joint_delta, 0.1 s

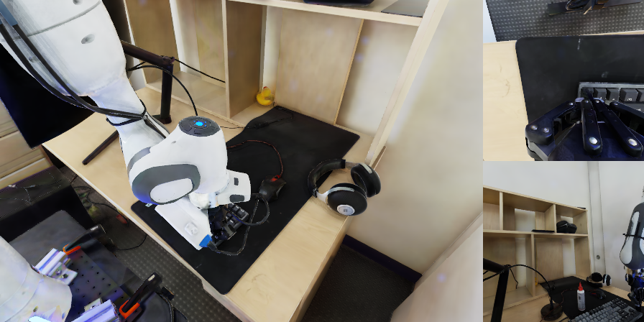R joints -27 12 -1 -155 1 168 -22, 358 -189 40, 1 0 -100, 13 99 0, 0. Camera 93 -465 622, 61 45 -65, 58 -81 -1

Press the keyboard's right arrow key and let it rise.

R498500502500500500500501
